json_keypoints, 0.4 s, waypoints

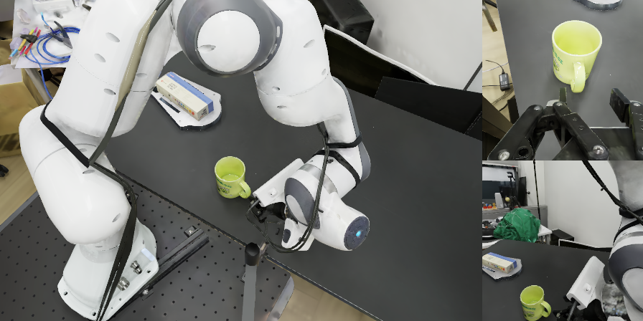R 308 -181 119, 27 72 -63, 94 -33 3, 54. Camera -144 -395 1010, 48 29 -83, 51 -86 0
{"arm": {"points": [275.4, -267.4, 195.5, 273.0, -168.4, 118.2, 343.2, -192.9, 120.5]}}

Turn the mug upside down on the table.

{"arm": {"points": [274.4, -273.3, 186.2, 267.7, -174.3, 109.1, 338.6, -197.6, 109.2]}}
